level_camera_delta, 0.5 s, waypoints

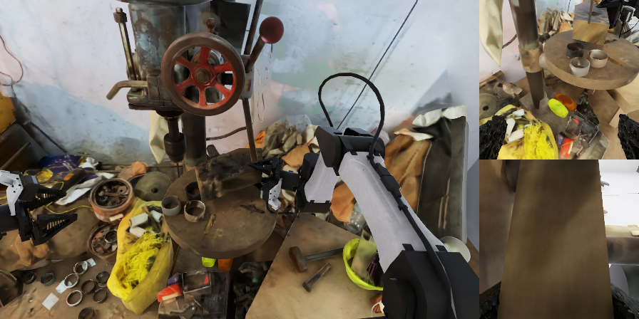R 70 541 601, -94 5 33, -4 -100 2, 61. L -384 492 403, 72 31 63, 66 -1 -75, 94. Camera 623, 3 63 77, 100 -6 0

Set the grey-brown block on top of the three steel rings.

R410510460498480500482 L500500499501500500500
